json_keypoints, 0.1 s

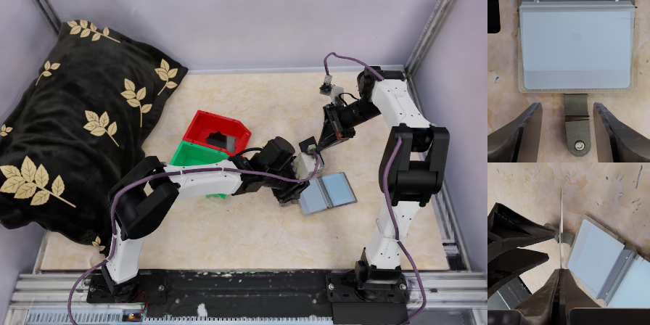R 350 -209 143, 0 73 -69, 42 -62 -66, 0. L 255 -141 62, 18 -71 -69, -96 -26 2, 36. Camera -161 -34 953, 49 4 -87, 0 -100 -4
{"right": {"points": [349.6, -296.0, 225.3, 345.7, -202.5, 149.5, 354.4, -215.2, 136.1]}, "left": {"points": [233.9, -56.7, 144.3, 228.3, -148.8, 62.6, 282.6, -134.0, 61.5]}}

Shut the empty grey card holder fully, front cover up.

{"right": {"points": [358.4, -249.1, 239.4, 365.2, -160.0, 158.7, 374.6, -173.4, 147.2]}, "left": {"points": [228.1, -51.8, 133.9, 220.7, -134.9, 43.3, 274.8, -120.4, 42.8]}}
